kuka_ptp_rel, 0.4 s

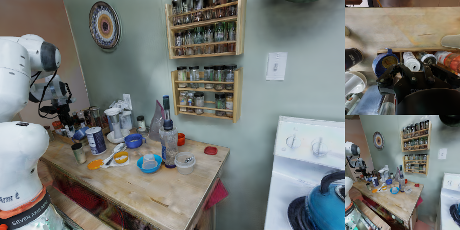R joints 33 32 23 -99 -16 128 63, 398 534 97, 0 0 -100, 0 100 0, 49. Camera -70 -618 519, 77 54 -35, 54 -83 -9

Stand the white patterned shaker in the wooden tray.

PTP_REL {A1 0.02, A2 -0.04, A3 0.02, A4 0.05, A5 0.01, A6 -0.08, A7 0.03}
GRIP(9.2)
